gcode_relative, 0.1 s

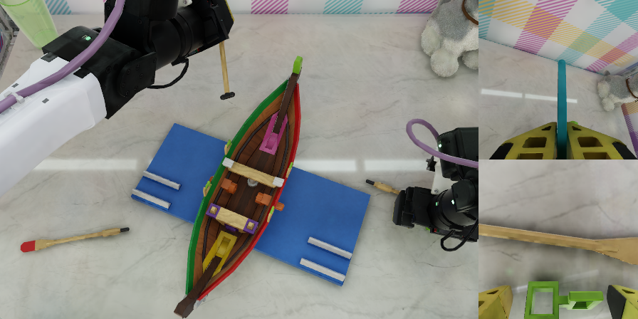R 256 -305 16, 20 -5 -98, -22 -98 1, 67. L 471 50 284, 78 -41 -47, -10 -83 55, 5. Camera 12 2 714, 46 3 -89, 1 -100 -2

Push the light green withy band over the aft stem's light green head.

T1 G91 G1 X0.0 Y0.0 Z0.0 A0.0 B0.0 C0.0 S63.8
T2 G91 G1 X0.0 Y0.0 Z0.0 A0.0 B0.0 C0.0 S0.0
